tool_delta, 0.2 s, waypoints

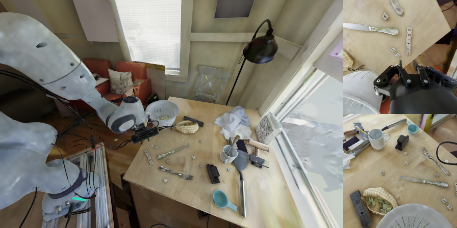R -188 617 406, -1 100 3, -88 1 -48, 43. Camera 709, -1 68 73, 100 2 0

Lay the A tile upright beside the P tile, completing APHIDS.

R510517478499503498499
